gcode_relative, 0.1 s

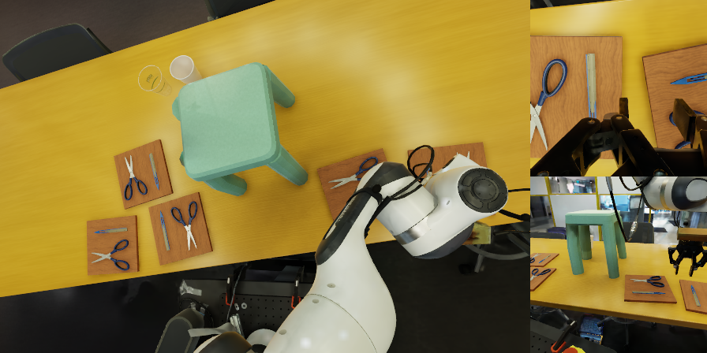R 487 -421 135, -2 -2 -100, -9 100 -1, 42. Camera 452 -196 965, 11 22 -97, 3 -98 -22

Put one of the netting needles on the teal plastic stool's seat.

G91 G1 X6.5 Y-9.8 Z-13.3 A0.0 B0.0 C0.0 S41.8
